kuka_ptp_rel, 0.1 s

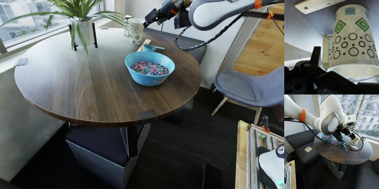R joints -4 7 -5 -114 -13 166 16, 734 -118 116, 68 -18 -71, 25 97 0, 88. Camera 419 516 303, 33 -67 -67, -85 -52 10

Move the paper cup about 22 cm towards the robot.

PTP_REL {A1 -0.11, A2 2.05, A3 0.07, A4 1.74, A5 0.17, A6 0.31, A7 -0.03}
